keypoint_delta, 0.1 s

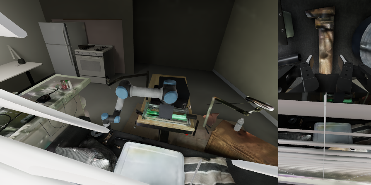R -359 1242 1072, 2 100 5, -89 0 45, 54. Camera 990, 0 53 85, 100 0 0

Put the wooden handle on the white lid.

R500534502497500503505501500
